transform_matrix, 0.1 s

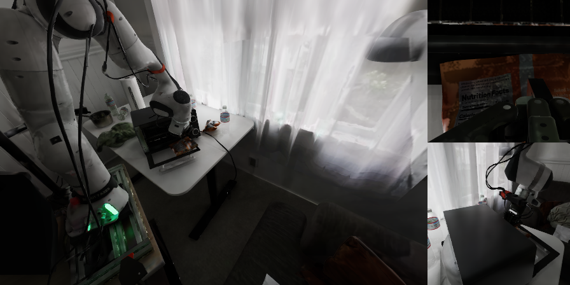R 429 189 90, 5 47 -88, 99 -13 -1, 0. Camera 154 -578 657, 42 66 -62, 81 -58 -7
matrix: 0.124 0.991 0.053 0.429 0.875 -0.134 0.466 0.189 0.469 -0.011 -0.883 0.090; gripper: 0.000

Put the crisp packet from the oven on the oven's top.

matrix: 0.123 0.991 0.059 0.434 0.876 -0.137 0.462 0.178 0.466 -0.005 -0.885 0.085
